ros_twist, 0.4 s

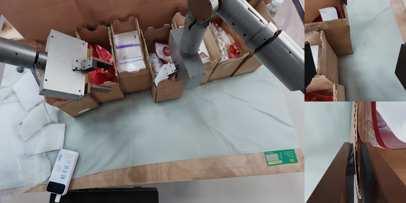R 519 -301 192, -1 -1 -100, 96 28 -1, 4. L 475 -86 283, 2 -78 -63, -100 -3 0, 62. Camera 256 -203 732, 31 -1 -95, -2 -100 1

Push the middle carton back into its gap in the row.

right_twist: {linear: {x: 0.097, y: 0.021, z: -0.005}, angular: {x: 0.00, y: 0.00, z: 0.00}}
right_gripper: {position: 0.003}
left_twist: {linear: {x: 0.000, y: 0.000, z: 0.000}, angular: {x: 0.00, y: 0.00, z: 0.00}}
left_gripper: {position: 0.062}
